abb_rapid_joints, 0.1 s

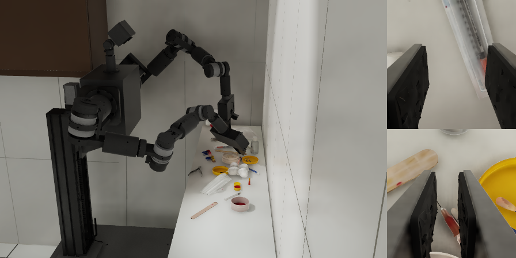R joints 165 -105 14 55 52 -57 -155, 549 53 32, 46 48 -75, 72 -69 0, 11. L joints -45 97 -143 70 34 74 -45, 482 183 74, 7 -2 -100, -18 -98 0, 30. Camera 526 -1776 800, -10 93 -34, 99 10 0
T_ROB_R: MoveAbsJ [165.0,-105.0,13.9,55.0,51.8,-56.8,-155.2], vmax, fine, tool0;
T_ROB_R: g_MoveTo 10.6;
T_ROB_L: MoveAbsJ [-44.9,97.3,-143.1,70.1,34.3,73.7,-44.5], vmax, fine, tool0;
T_ROB_L: g_MoveTo 29.9;

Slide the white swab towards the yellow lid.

T_ROB_R: MoveAbsJ [164.6,-104.9,13.7,55.3,51.4,-56.7,-154.9], vmax, fine, tool0;
T_ROB_R: g_MoveTo 9.4;
T_ROB_L: g_MoveTo 30.1;
